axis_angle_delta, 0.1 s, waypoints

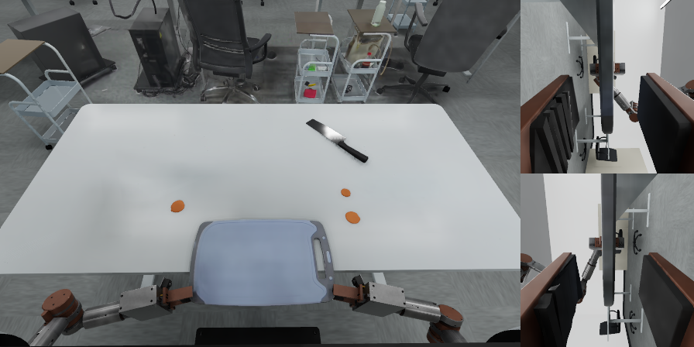R 302 -209 2, 20 98 -1, -1 0 -100, 33. L 299 183 4, 22 -98 -1, 0 0 100, 32. Base. Head 0 53. Camera 156 3 721, 60 -1 -80, -1 -100 1

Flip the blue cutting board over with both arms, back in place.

right position: 0.4 1.8 0.0; rotation: -0.88 -0.47 0.02 0.5; gripper: 1.6
left position: 0.5 -1.9 0.1; rotation: 0.63 -0.66 -0.41 0.3; gripper: 1.6
base: 0.1 0.0 0.0
head: 0.0 -0.2
